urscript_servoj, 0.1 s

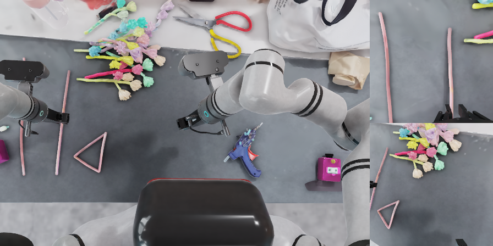R joints 55 101 -115 -100 -107 -93 235, 234 1 122, -11 35 -93, 29 -88 -37, 0. L joints -22 -67 120 95 110 78 -208, 259 353 34, -1 1 -100, -5 -100 0, 20. Camera 143 3 854, 13 0 -99, 0 -100 0
servoj([0.9649, 1.7586, -2.0054, -1.7456, -1.8726, -1.6238, 4.0931]) # right
rq_move(255) # right
servoj([-0.3755, -1.1652, 2.1002, 1.6594, 1.9261, 1.3684, -3.6338]) # left
rq_move(177) # left

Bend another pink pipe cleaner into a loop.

servoj([-0.3770, -1.1636, 2.0969, 1.6580, 1.9249, 1.3668, -3.6330]) # left
rq_move(175) # left
